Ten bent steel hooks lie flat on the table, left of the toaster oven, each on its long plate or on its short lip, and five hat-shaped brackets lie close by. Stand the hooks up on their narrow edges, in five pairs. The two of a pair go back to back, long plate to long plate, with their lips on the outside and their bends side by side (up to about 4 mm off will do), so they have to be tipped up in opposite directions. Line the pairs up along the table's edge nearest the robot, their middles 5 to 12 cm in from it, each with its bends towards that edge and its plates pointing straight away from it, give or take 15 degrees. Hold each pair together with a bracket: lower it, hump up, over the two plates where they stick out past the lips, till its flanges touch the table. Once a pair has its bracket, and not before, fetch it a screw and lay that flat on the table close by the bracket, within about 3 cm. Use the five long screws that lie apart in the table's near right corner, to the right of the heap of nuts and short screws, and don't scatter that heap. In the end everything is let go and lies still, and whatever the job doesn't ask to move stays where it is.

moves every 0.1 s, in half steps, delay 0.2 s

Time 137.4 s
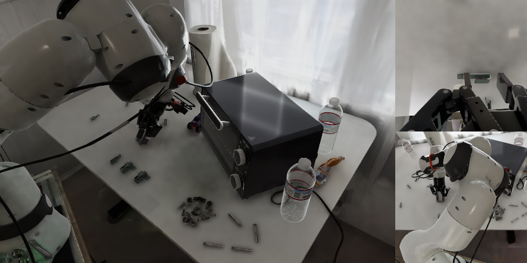C538 R432657441452581467557501418031e461537363

R499498499500500500479
R499498499501500499480
R499498499501500499480
R499498499501500499480
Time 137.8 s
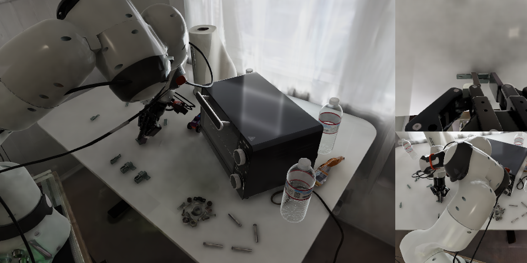C538 R432657441452581467557501418020e461537363

hold
hold
hold
hold
